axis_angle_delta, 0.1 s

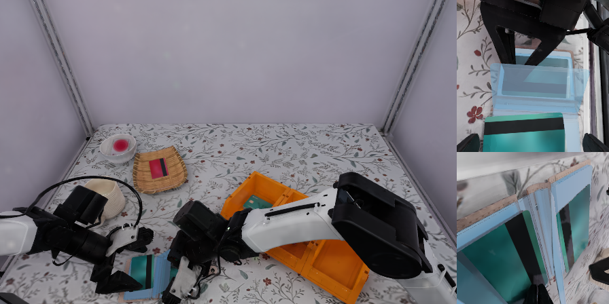R 184 150 21, 12 67 -73, 13 72 68, 0. L 159 220 47, 4 -67 -74, -99 -14 8, 89. Camera -165 -3 668, 76 3 -65, 3 -100 -2

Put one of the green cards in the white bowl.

right position: -0.1 -0.6 -1.1; rotation: -0.95 0.19 -0.25 2.2
left position: 0.5 0.0 -0.3; rotation: 0.29 -0.86 -0.42 3.1; gripper: 9.0
